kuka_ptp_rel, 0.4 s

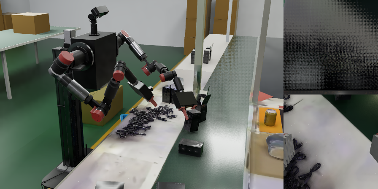R joints 139 -99 -76 -105 18 127 -40, 437 -192 218, 41 46 -79, 74 -67 0, 69. L joints -138 -101 154 -54 -25 45 151, 632 -22 87, 51 -49 -71, 57 81 -14, 68. Camera 943 -1741 856, -32 88 -34, 94 34 0

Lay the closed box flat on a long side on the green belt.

R: GRIP(69.8)
L: PTP_REL {A1 3.28, A2 -5.38, A3 -12.28, A4 -0.70, A5 9.32, A6 6.46, A7 -22.36}
L: GRIP(65.0)
